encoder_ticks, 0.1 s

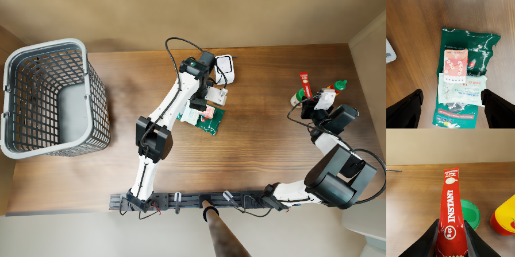R joints -39 98 45 21 -34 -17, 401 -449 127, 90 0 -43, -1 -100 -2, 30. L joints -30 133 128 -79 9 77, 404 -8 127, 2 -20 -98, -95 30 -8, 73. Camera 43 34 905, 29 1 -96, -2 -100 -2
1607,3161,2559,2291,1659,1853,30,1709,3558,3505,1150,2150,2928,73

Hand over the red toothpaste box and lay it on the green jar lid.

1596,3179,2557,2318,1689,1869,27,1696,3596,3520,1142,2132,2939,74
